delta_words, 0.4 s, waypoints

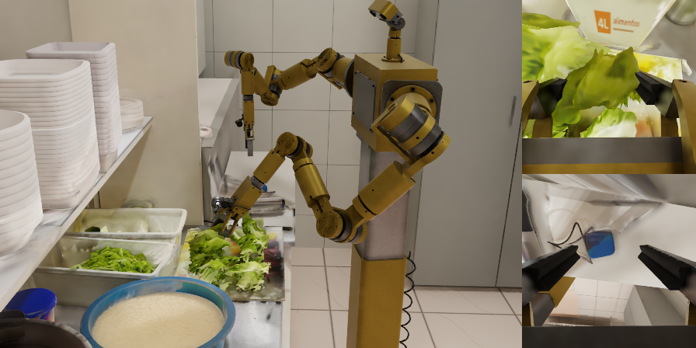R -48 753 2306, 1 100 -1, -10 1 99, 91. L -152 796 1592, -61 79 -9, -15 0 99, 71. Camera 842, 0 34 94, 100 0 0

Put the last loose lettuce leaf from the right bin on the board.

R right 0 L up 60 near 4 tipaway 0 open 3
